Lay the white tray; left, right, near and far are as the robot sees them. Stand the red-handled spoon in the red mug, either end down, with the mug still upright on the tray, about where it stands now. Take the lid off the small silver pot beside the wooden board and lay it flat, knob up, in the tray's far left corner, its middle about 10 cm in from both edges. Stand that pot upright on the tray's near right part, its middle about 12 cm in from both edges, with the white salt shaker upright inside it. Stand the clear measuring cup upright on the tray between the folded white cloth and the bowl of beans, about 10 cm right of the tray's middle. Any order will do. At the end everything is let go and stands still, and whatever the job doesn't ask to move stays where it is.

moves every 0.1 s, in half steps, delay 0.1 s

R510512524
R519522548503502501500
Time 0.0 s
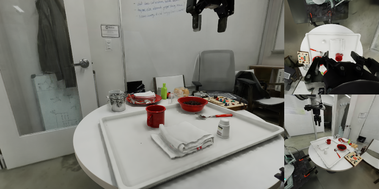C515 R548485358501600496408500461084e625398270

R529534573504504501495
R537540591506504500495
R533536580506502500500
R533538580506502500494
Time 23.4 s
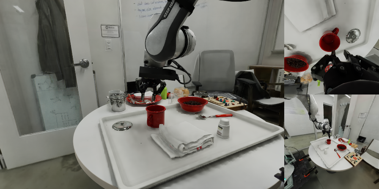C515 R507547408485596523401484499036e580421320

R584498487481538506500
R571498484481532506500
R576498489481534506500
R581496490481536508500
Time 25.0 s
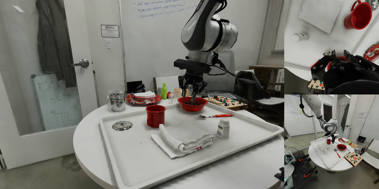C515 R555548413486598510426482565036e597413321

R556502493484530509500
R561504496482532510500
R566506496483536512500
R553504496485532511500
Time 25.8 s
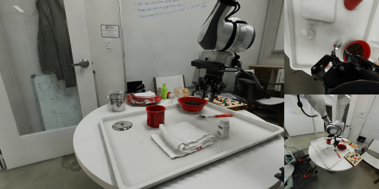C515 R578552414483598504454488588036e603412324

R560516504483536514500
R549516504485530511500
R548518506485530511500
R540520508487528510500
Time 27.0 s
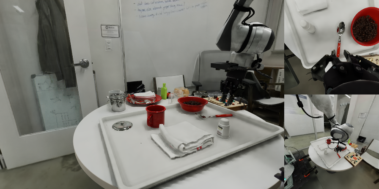C515 R600556415478597499488498599036e609414328

R503510516495510510500
R501508516494510508500
R495506516494506508500
R488506516496504508500
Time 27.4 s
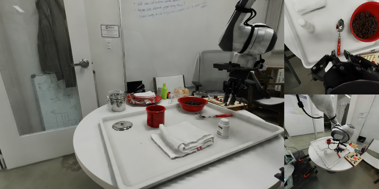C515 R603556415477597499492499600036e610414329

R484506515496502508500
R481506514496502508500
R481506514496502508500
R483504514498502507500
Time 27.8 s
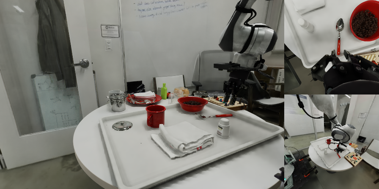C515 R603557415476597499493500600036e610414329

R485504513498500507500
R490504509
R495504506
hold
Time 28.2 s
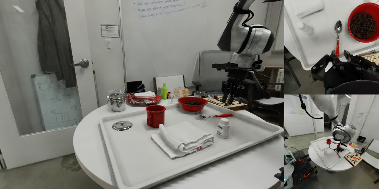C515 R602557417474597498494501600036e610416331

hold
hold
R499498496
R499496496
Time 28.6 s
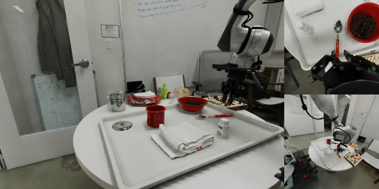C515 R602558417473596497493501600036e610416331

R499496496
R499496498
R499496498
R499496498
R499496498
R499516498
R499534498
R499552498
R502566499
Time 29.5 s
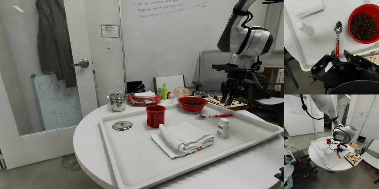C515 R601559417472596497493501600036e610417332

R506568505
R505562511503500495500
R505552515505500494500
R503542518505500494500
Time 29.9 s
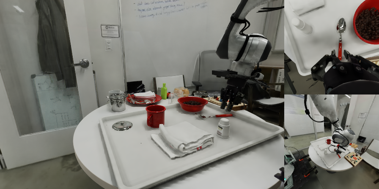C515 R600566415472596496493502600036e609420335

R505538517505502496500
R505534517
R507534515
R507534515
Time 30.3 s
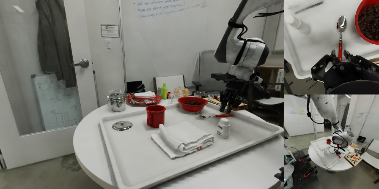C515 R600570415472596496493502600036e609422338

R507530515
R507524515
R507520515
R507516515
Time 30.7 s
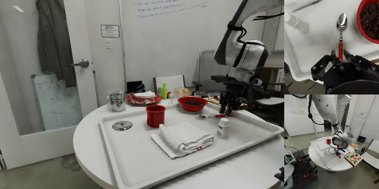C515 R600572415472596496493502600036e609423339

R506514513
R505514509
R502510506
R501506504
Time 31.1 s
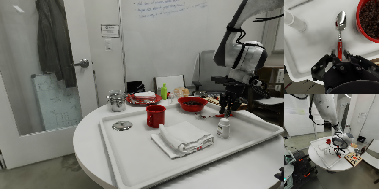C515 R601573417473596498493500600036e608424340

hold
hold
hold
hold
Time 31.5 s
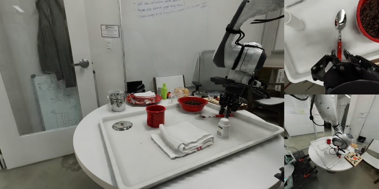C515 R601574417473596498493500600036e608425340

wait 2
R499498498498500501464
R499498498498500501464
R499498498498500501466
R501498497498500501476
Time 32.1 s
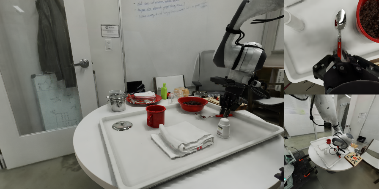C515 R601574417473596498493500600019e608425340

R501498497498500501485
R499498498498500501485
R501498497498500501485
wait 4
R501472496
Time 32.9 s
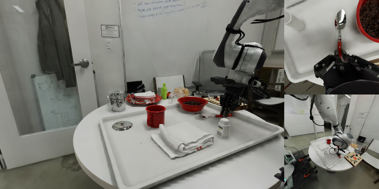C515 R601574417473596498493501600015e608425340

R503448495
R491412492502494493490
R479386488507490487490
R457378484512484477490
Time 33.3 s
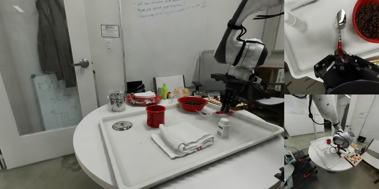C515 R601568419474596498492500600015e608422337

R436380476516478472490
R424390471519474467490
R423398474522472464490
R423406480526470463490
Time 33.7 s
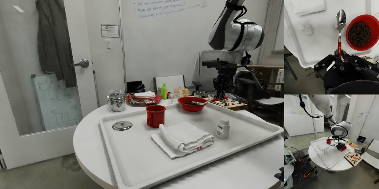C515 R592551419487599501479496598015e605413326

R424410486527470464490
R419416490527470466490
R414422491528470468490
R410434492526470469490
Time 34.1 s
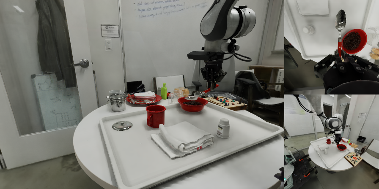C515 R580537418506599512463491592015e601408315

R409444491525470471490
R431462492518478478490
R430466497516478478490
R425466502517476474490
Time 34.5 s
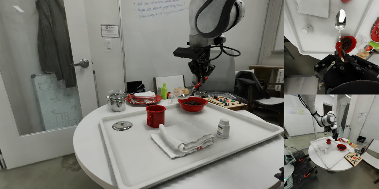C515 R567529417518595525448488584015e598406309

R435470506516480478490
R420474506518478476490
R413478508517476474490
R419486510516478476490
